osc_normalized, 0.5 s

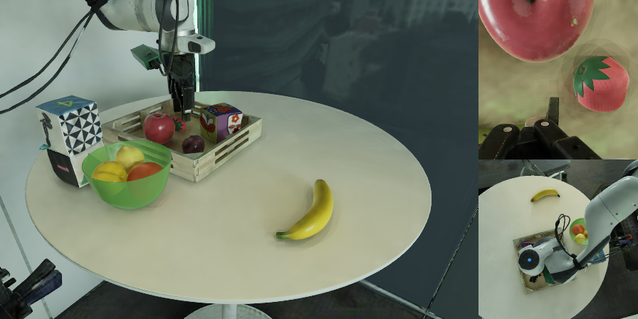R 726 153 50, 2 1 -100, 46 89 2, 70. Camera 147 -429 368, 72 49 -49, 57 -82 3

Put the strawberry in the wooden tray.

[-0.006, -0.001, 0.631, 0.000, 0.009, -0.002, -1.00]
